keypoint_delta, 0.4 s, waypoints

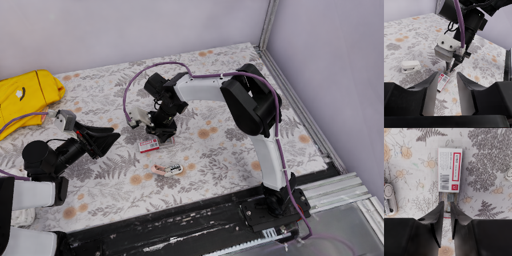R -106 755 499, -45 87 -18, -34 2 94, 13. L -233 622 432, 68 -7 73, 69 -26 -68, 32. Camera 795, 0 81 58, 100 0 0

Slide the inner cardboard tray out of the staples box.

R499498500498499505501499497 L499497501495497507500493500
